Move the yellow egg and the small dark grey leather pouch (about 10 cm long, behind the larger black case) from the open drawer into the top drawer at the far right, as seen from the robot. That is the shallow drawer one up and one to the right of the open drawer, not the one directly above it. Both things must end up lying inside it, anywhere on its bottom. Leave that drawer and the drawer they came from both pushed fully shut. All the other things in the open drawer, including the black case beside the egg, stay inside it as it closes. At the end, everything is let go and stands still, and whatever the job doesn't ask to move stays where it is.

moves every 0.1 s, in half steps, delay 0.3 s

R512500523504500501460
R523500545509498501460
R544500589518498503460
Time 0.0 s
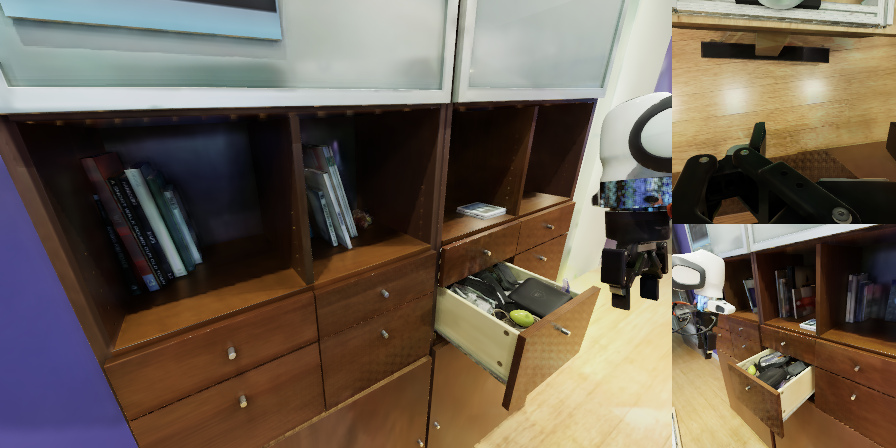C521 R625585347502596471407491464088e665503256

R562500623525496505468
R577500650527494506478
R586500663529492505488
R591500672531492505500
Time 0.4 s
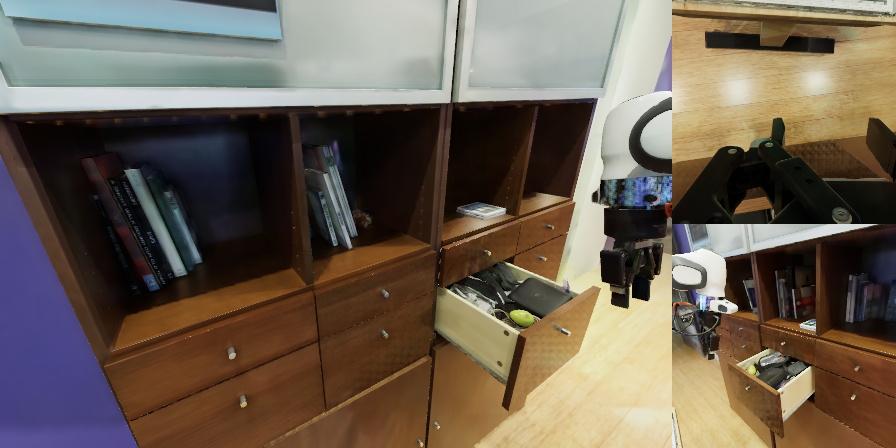C521 R628585355501598478407492463054e665502258

R591500674530492503500
R590498677530492503500
R590498677532492502500
R592498678532492502500
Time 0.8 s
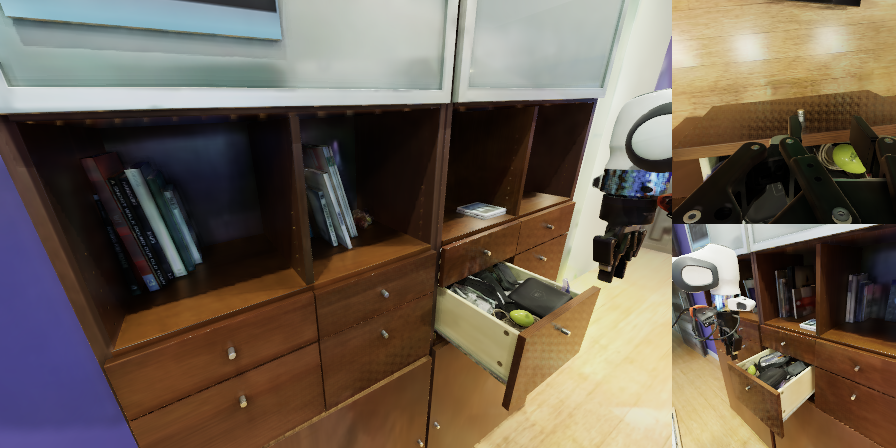C521 R640586378497600494409495460042e663499265

R594500677532492500500
R594500677532492500500
R591500679532492502500
R584500679531492505500
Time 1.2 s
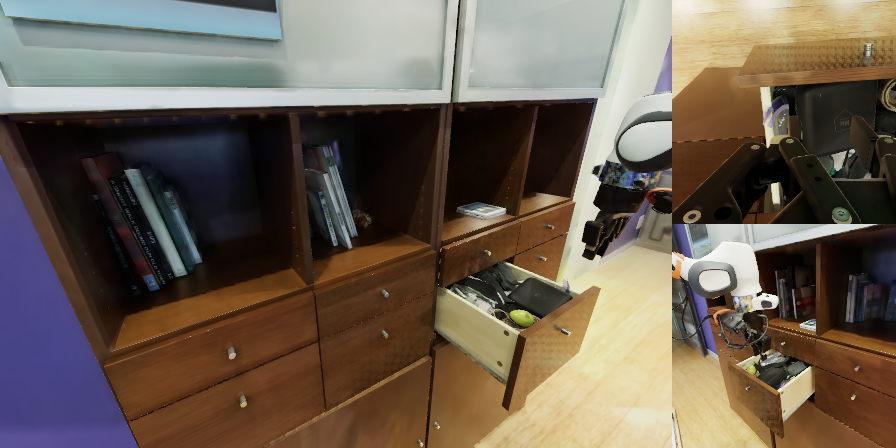C521 R653585402495599511410500457042e661497277

R585500681531492505500
R584500683533492504500
R584500685535492503500
R580500680532492502500
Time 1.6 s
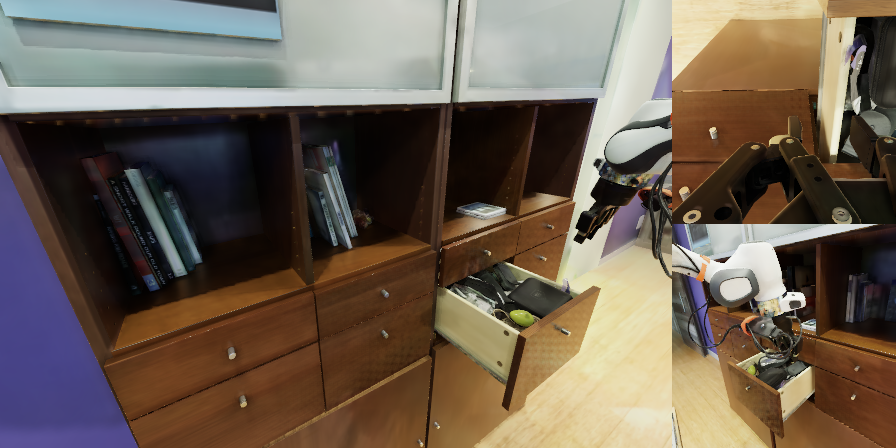C521 R666585425492596527411505455042e659496293

R576500673530492501500
R565500647525492500500
R558500624523494499500
R541498586516496497500
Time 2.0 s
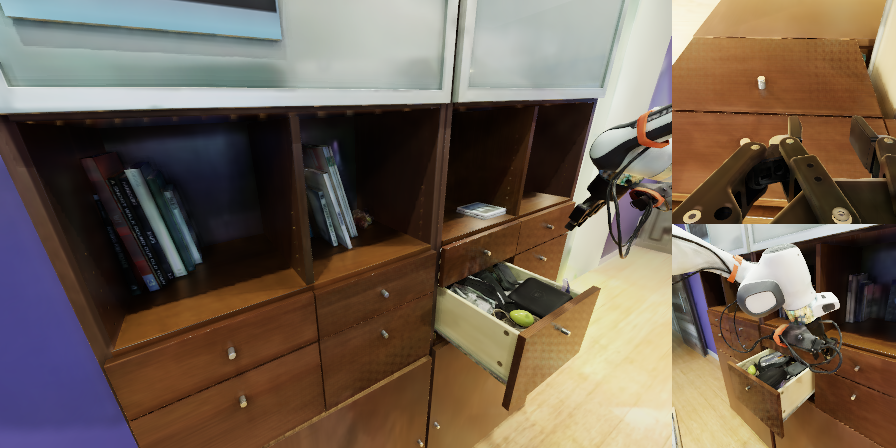C521 R677585448488590541412509454042e655499310

R526496554511496496500
R511492532508498497500
R505490522506498500500
R503490516506498500500
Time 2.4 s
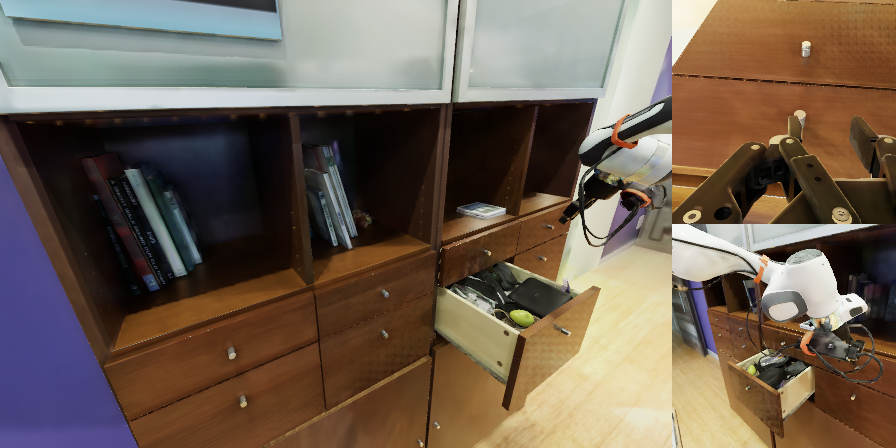C521 R683587461487587547412513453042e653503321

R504490513
R504494511
R503498508
R501502504
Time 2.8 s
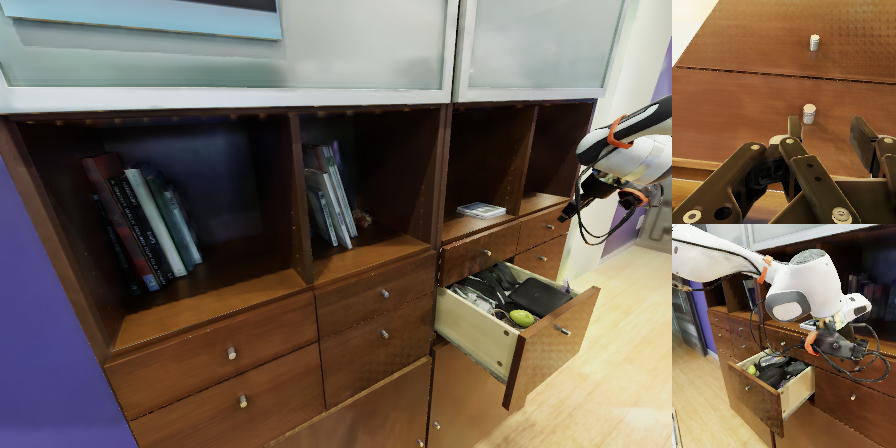C521 R683586463487586549413513453042e653504323

hold
hold
hold
hold
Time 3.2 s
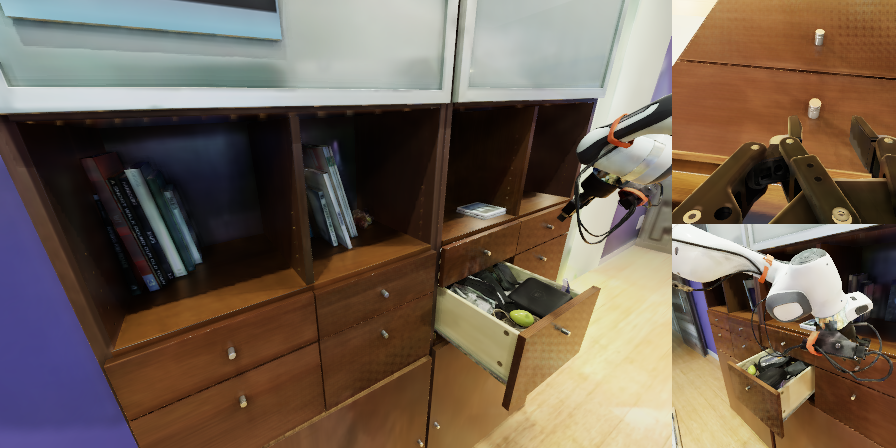C521 R684585464487586550413514453042e653504324

hold
R498514507
R494530515
R493548523
R494562532
R495558531
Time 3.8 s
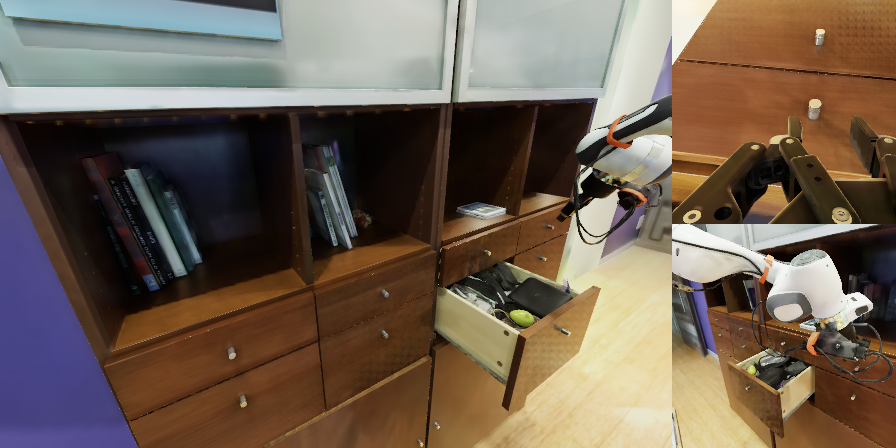C521 R683586465487586550413514453042e653504325

R497548530
R499532523
R498520520
R500508513
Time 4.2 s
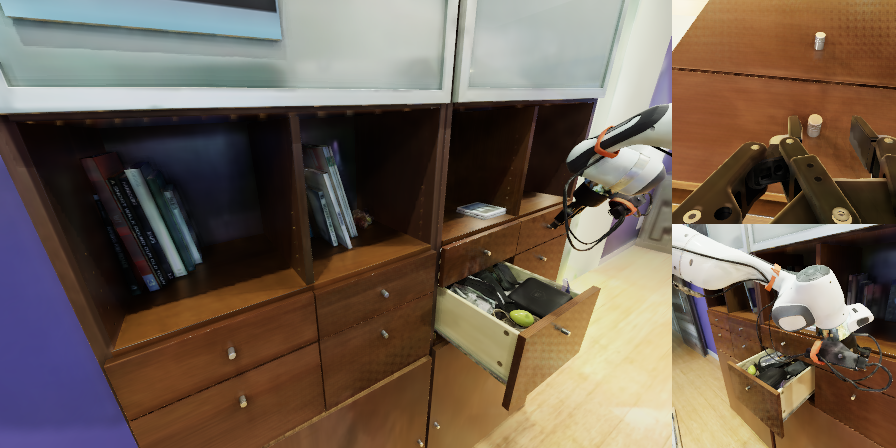C521 R682595468487586550413514453042e652507329

R501502508
R499498504
hold
hold
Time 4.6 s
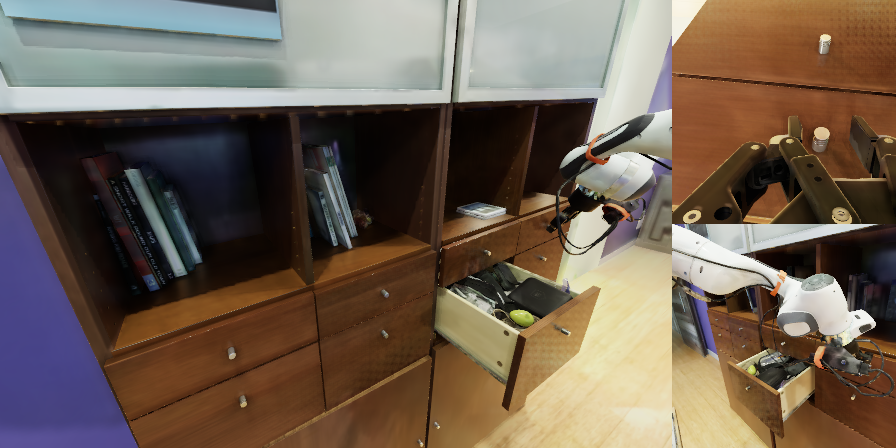C521 R682598470487586549413514453042e651509333

hold
hold
hold
R500502500500500500460
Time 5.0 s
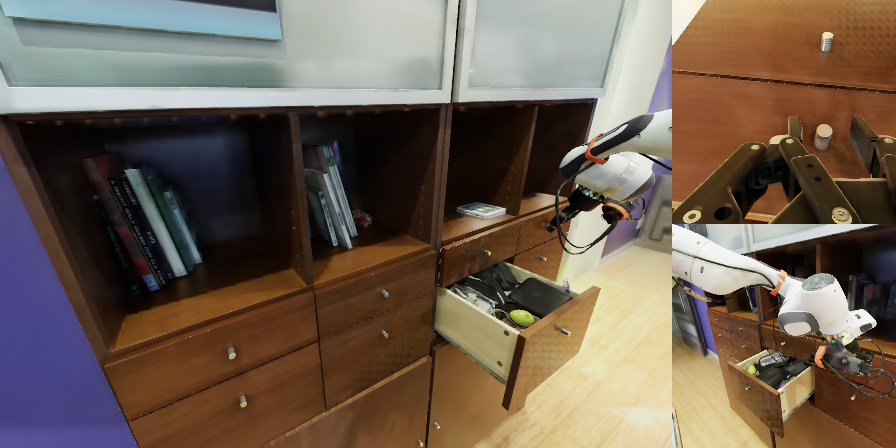C521 R682598471487586550413514453042e651509333

R500502500500500500460
R500502500500500500462
R500500500500500500472
R500500500500500500481
R499500498498500501488
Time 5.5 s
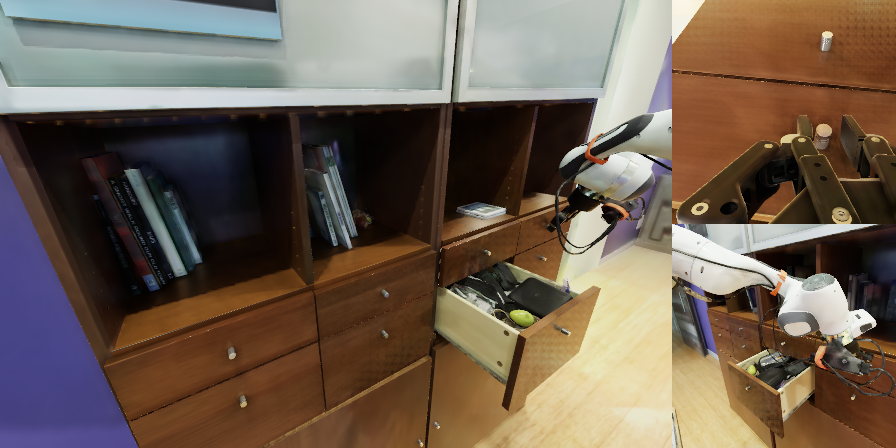C521 R682598471487586550413514453018e651509333

R499500498498500501488
R499500498498500501488
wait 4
R510500478
R522500457
R540500424
R558500388
R576500355
R588500332
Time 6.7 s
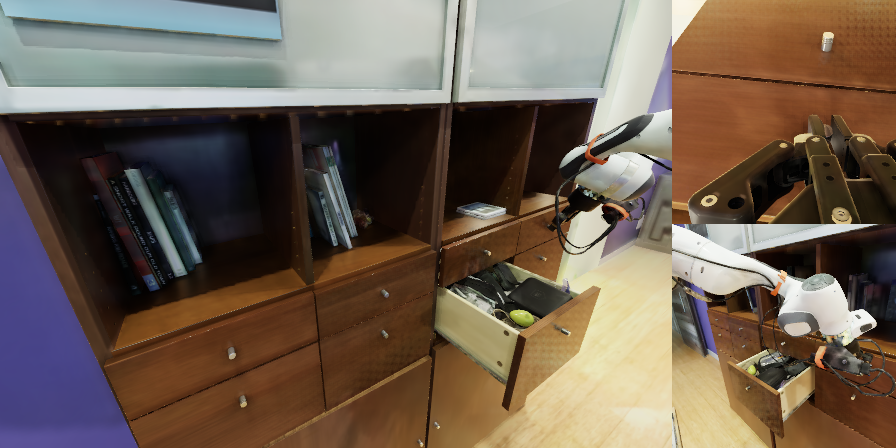C521 R683598470487586550413514453013e652508331

R593500322
R594500319
R588500332
R581500345
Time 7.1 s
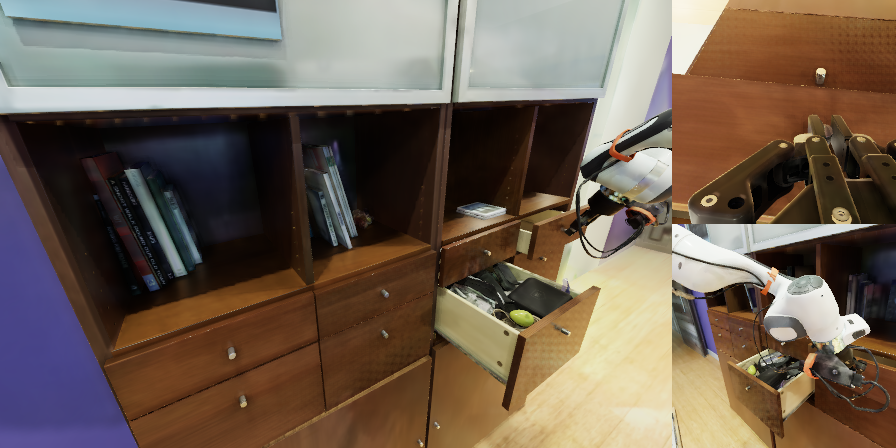C521 R691598454486586549413513452013e655503322

R567500372
R554500396
R537500427
R525500449
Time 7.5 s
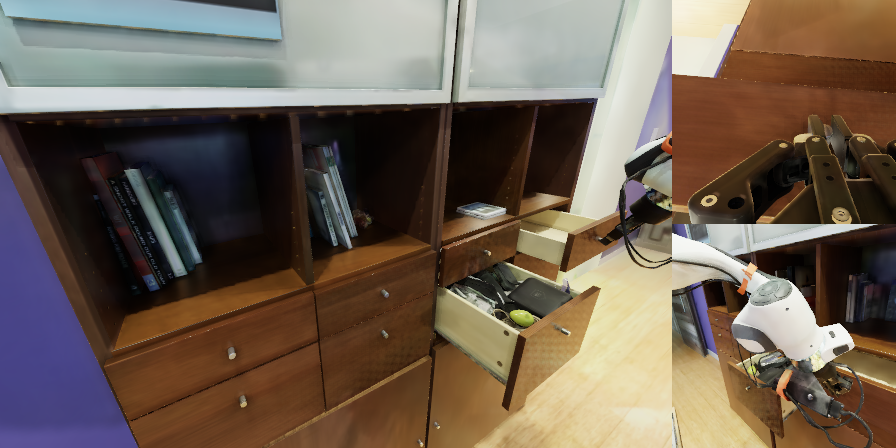C521 R701598436485586549413512452013e659499309

R516500465
R512500473
R512500473
R512500473
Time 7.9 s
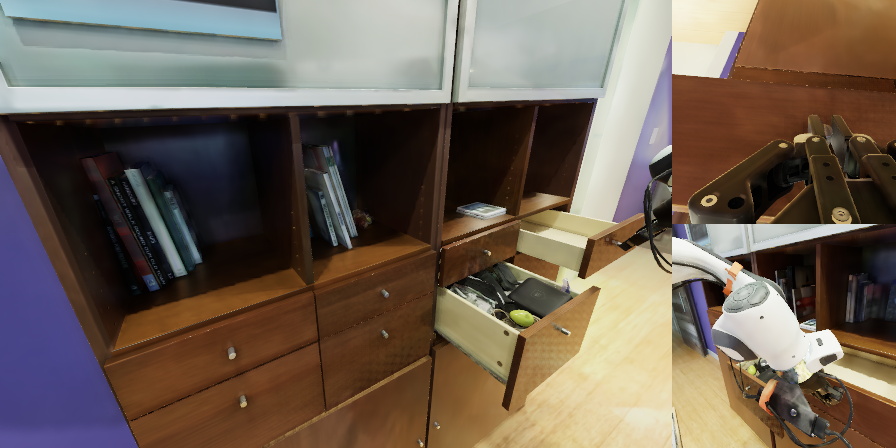C521 R704598430485585550413513452013e660497304

R511500475
R508500480
R503500489
hold
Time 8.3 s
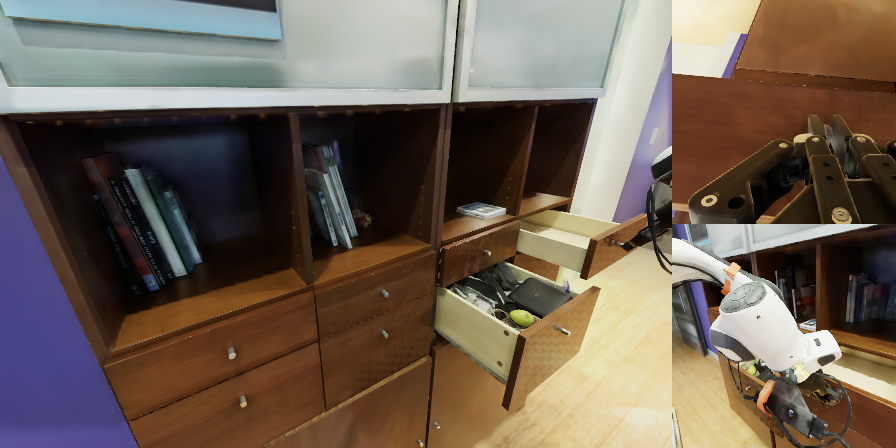C521 R705598428487586550413514452013e661497302

R495500504
R494500506
R494500506
R494500506
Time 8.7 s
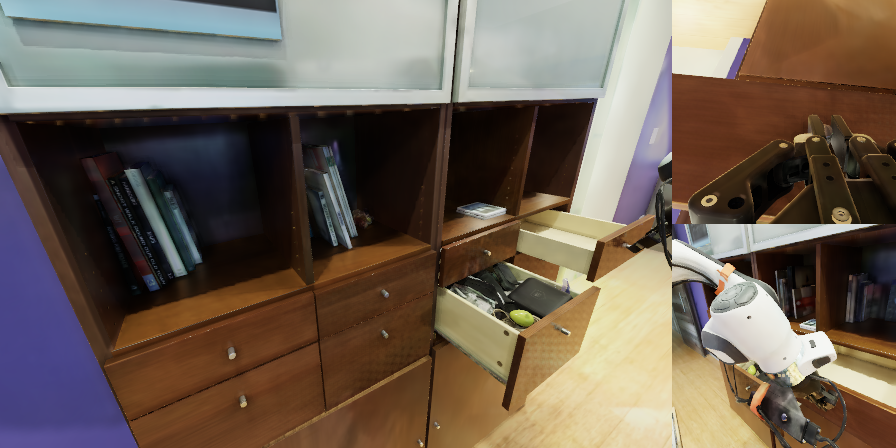C521 R707598426487586549413515453013e661497300

R494500506
R494500506
R494500506
R494500506
R494500506
R496500501501500502540
R499500496501500502540
R499500496500498500540
R504500494502498499534
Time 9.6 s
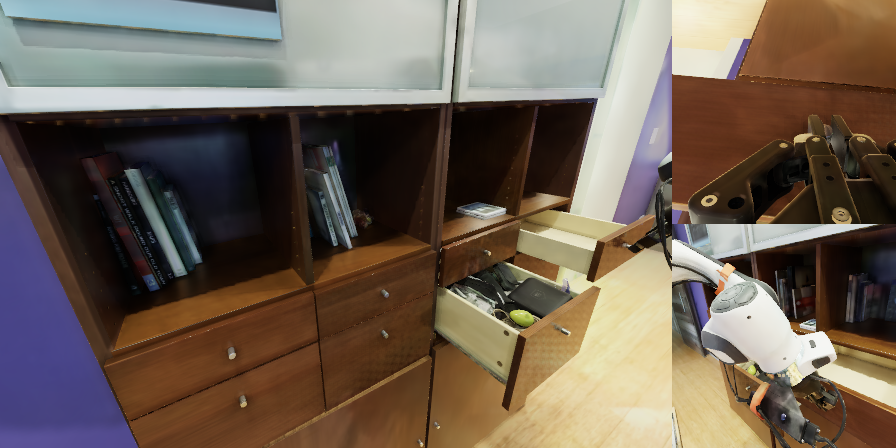C521 R707598426487586549413514453014e661497300

R508478480499496498525
R512458467499494498515
R497428440494488496506
R476404415490484495500
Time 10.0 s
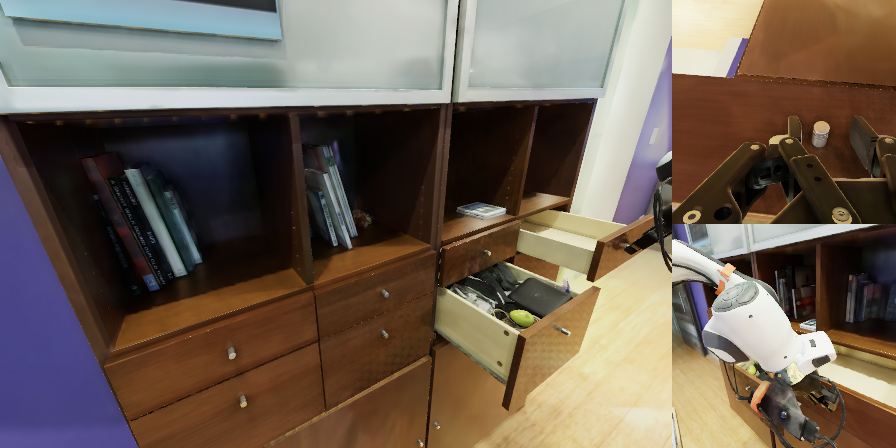C521 R706598426487586549412513454052e661497299

R430412397483476493500
R389426387478470490500
R359452384475466489500
R349470386472464486500
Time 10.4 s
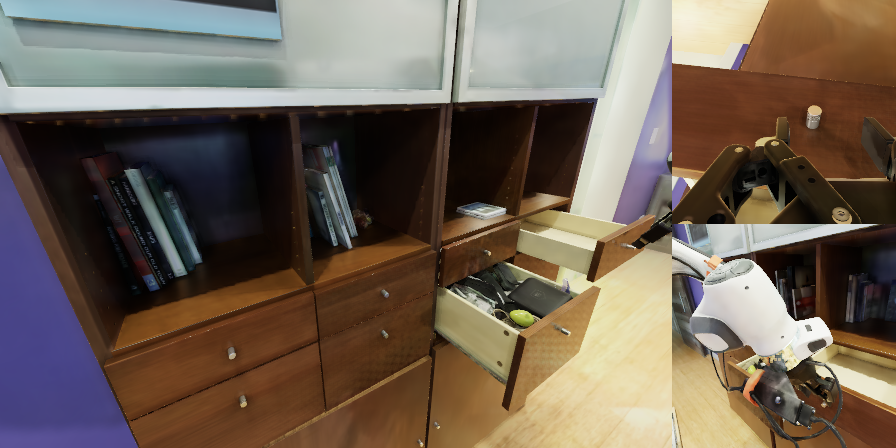C521 R704587420488589545415515449058e661496290

R350484389472464484500
R355490392471464482500
R356500402471464482500
R353510412468462481500
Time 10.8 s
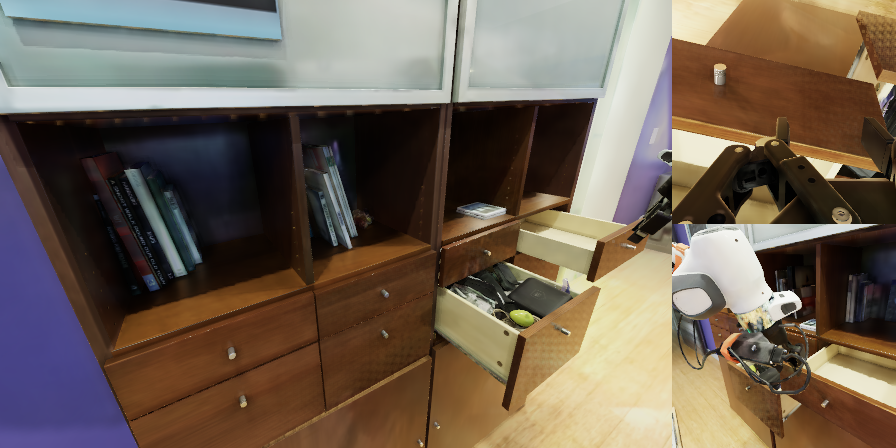C521 R680580407486594531426511433058e659497274

R351526425468462481500
R352540439467462482500
R357560457467464482500
R364574471466464480500
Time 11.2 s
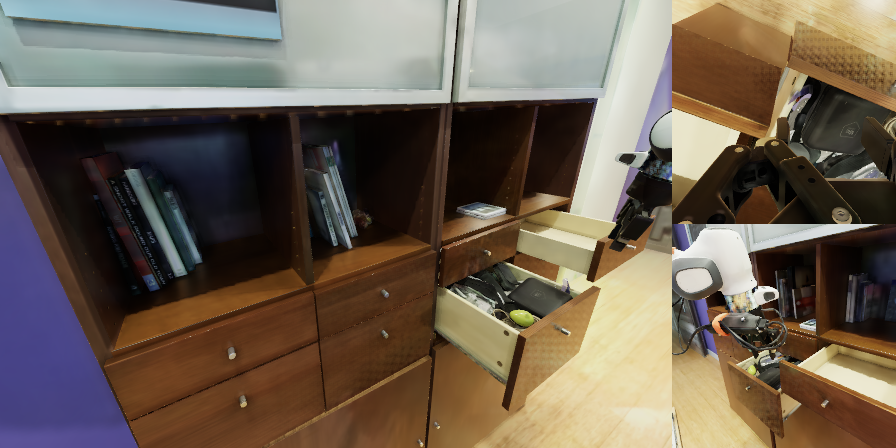C521 R655580396490598516441507420058e657498268

R370588488466464480500
R372596500466464480500
R379592510467466482500
R385588517467468482500
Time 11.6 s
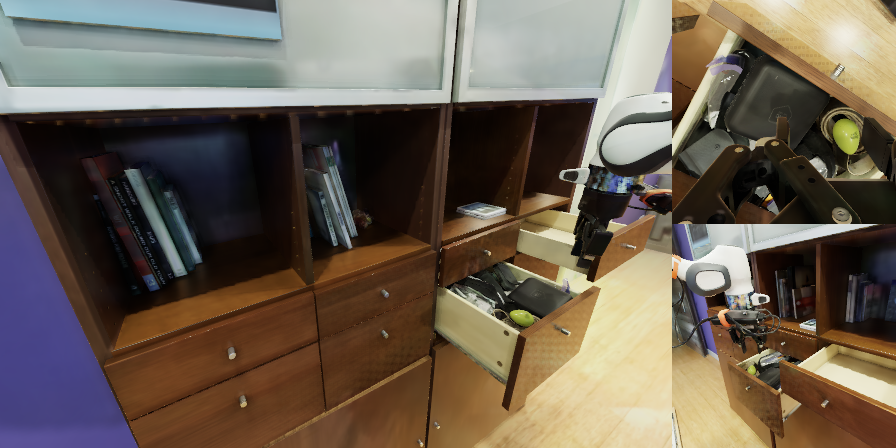C521 R631589390497600502456500410058e654497274

R409570519470474485500
R428556519475478487500
R461532517480486492500
R487514513485492494500
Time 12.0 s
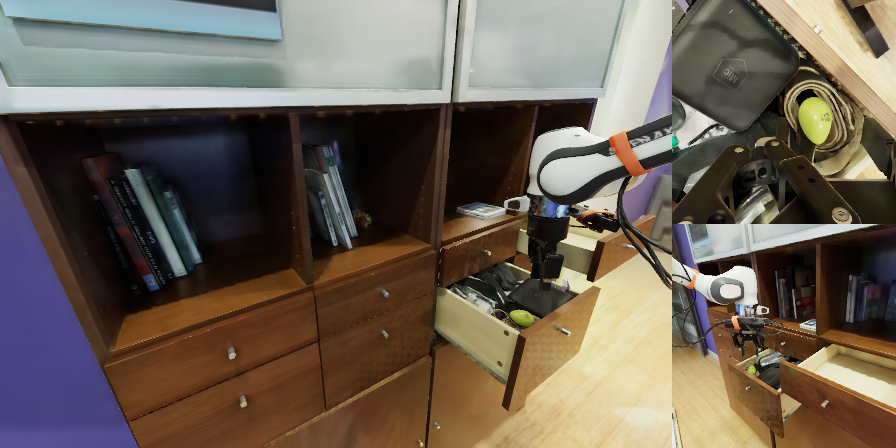C521 R611602389506599489471492405058e649495290

R504500507490496495500
R511494503492498496500
R513494500492498496500
R514496498492498496500
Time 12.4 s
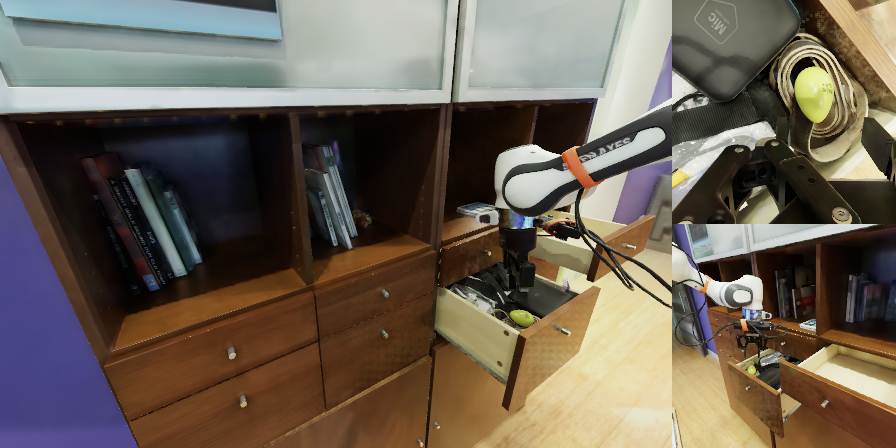C521 R605607392508598484475487404058e645496300

R511498501495498497500
R509500503
R506502504
R503502501
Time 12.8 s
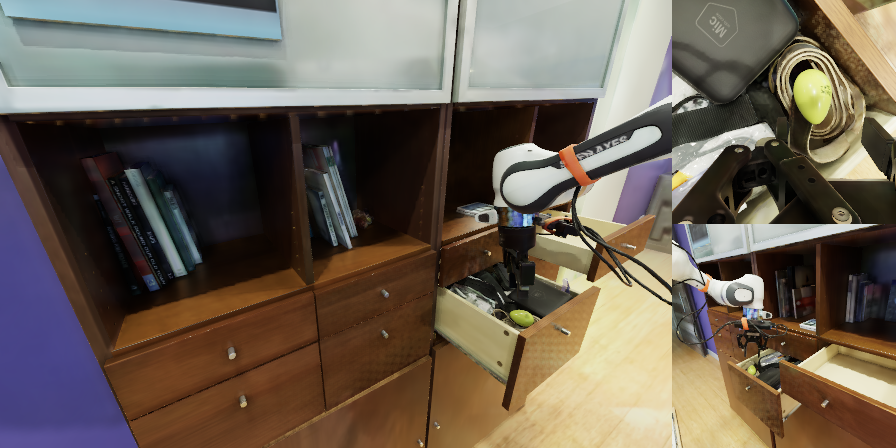C521 R606606391510598483475486404058e645497301

hold
hold
hold
hold
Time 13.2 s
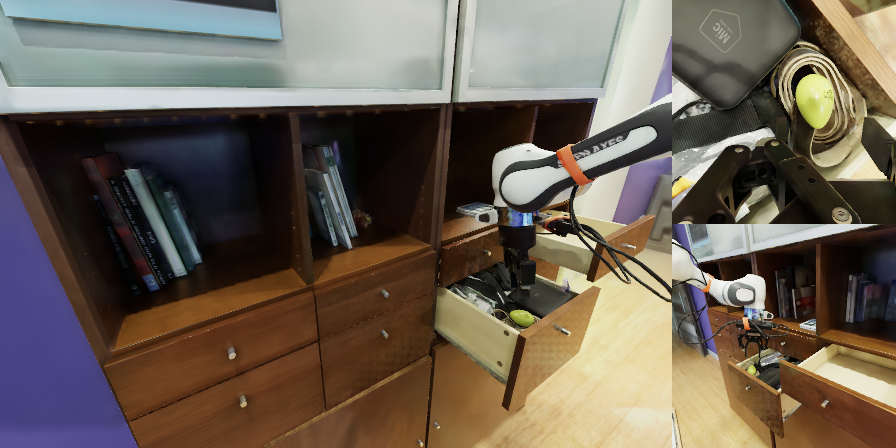C521 R607607392510598482475485404058e645497302

hold
hold
R503518495495502497500
R503538491492506494500
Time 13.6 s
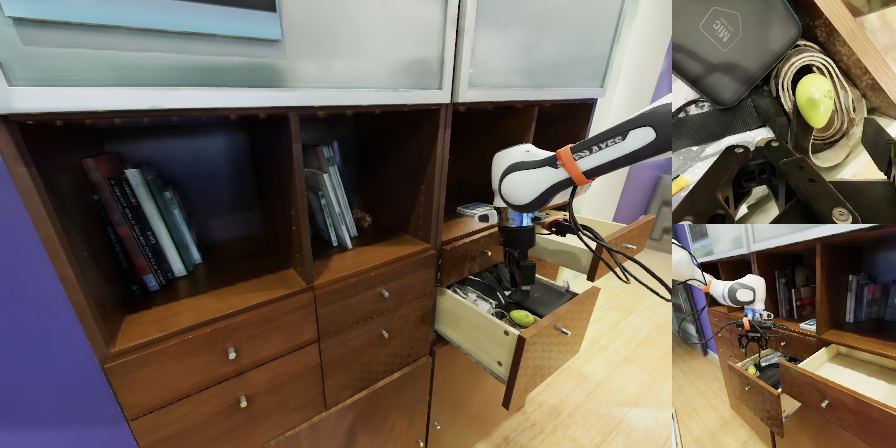C521 R607607392511598481475484404058e644497303

R506564485489508493500
R507584483491510492500
R507584483494510494500
R506576487499508496500
R506560492503506497500
R504546494506504498500
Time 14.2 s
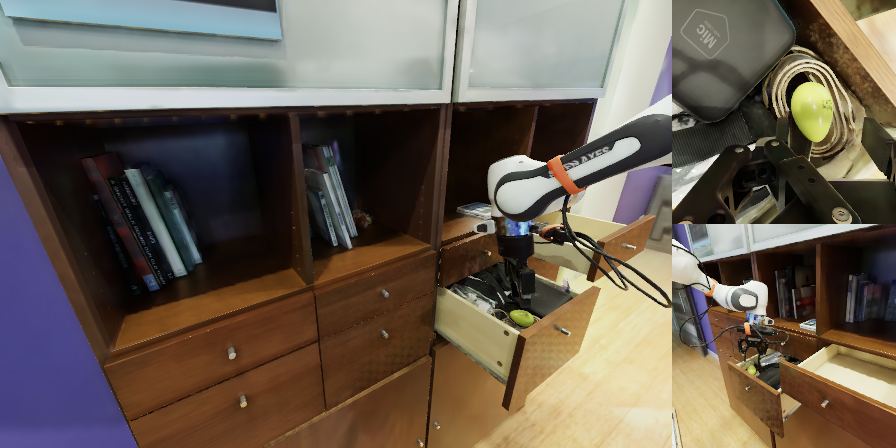C521 R608615389513596475473479406058e643498307

R503530497506504500500
R501520497508504499500
R500514500508506499500
R500510500506506500500
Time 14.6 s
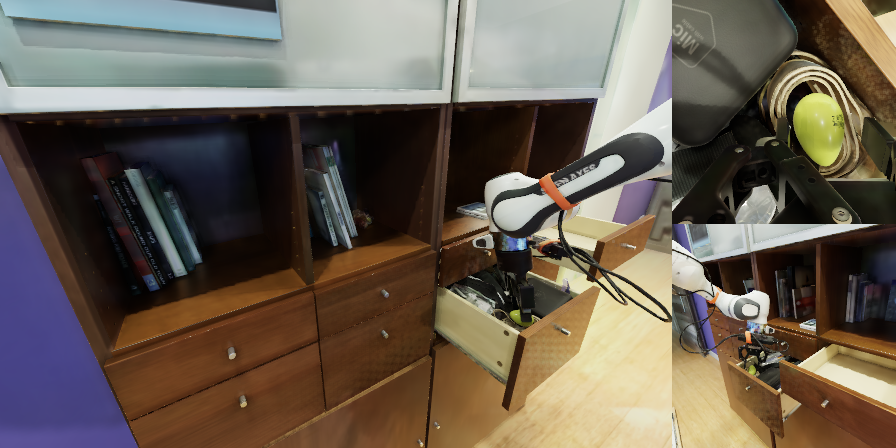C521 R609622387514595473473477407058e642499310

R500510500506504500500
R500510500506504500500
R500508500506504500500
R501504497
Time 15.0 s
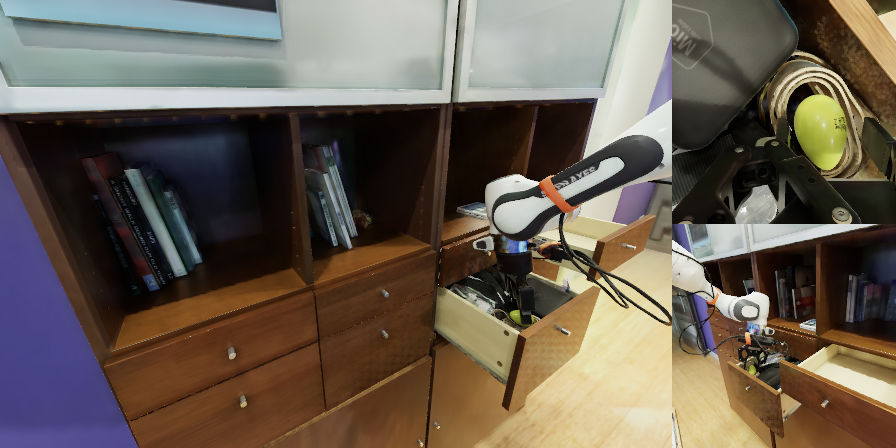C521 R608623387513595474472478407058e642499310

hold
R501496497
R501494497
R499494498
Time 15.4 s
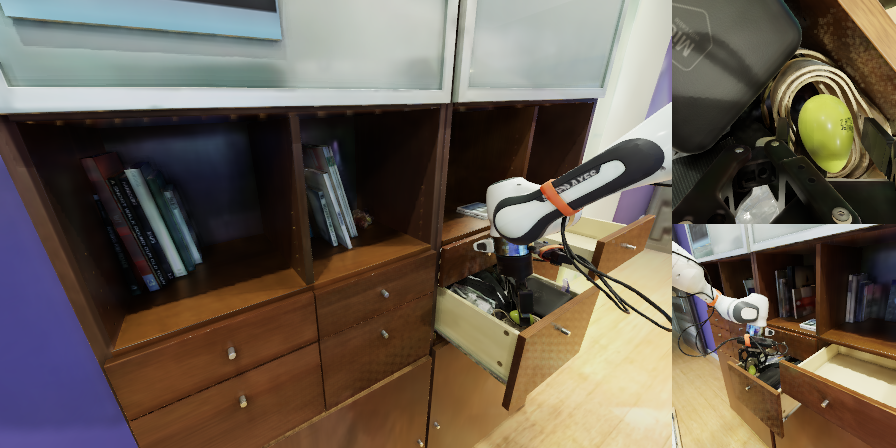C521 R608624388513596475470480407058e642499310

hold
hold
hold
hold
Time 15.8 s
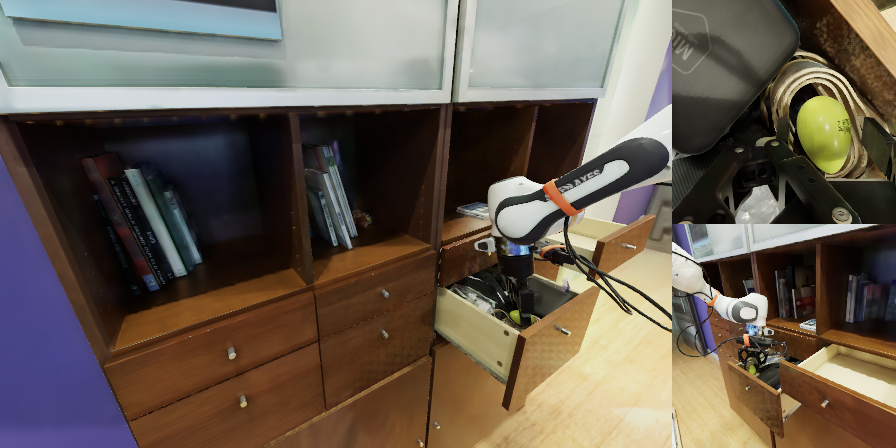C521 R609624388513596476470481406058e642499309

hold
R498502501497500499460
R500502500497500499460
R500502500497500499460
R500502500497500499460
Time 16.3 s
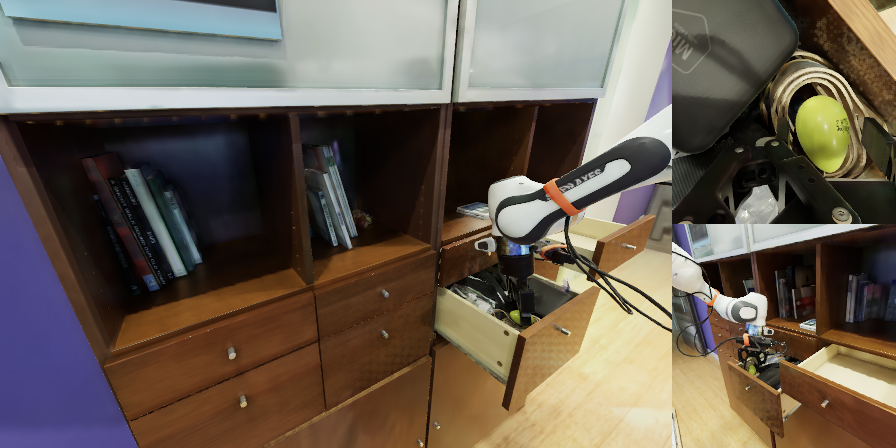C521 R609624387513596476471481406054e643499309

R500502500497500499463
R500502500497500499463
R500502500497500499463
hold
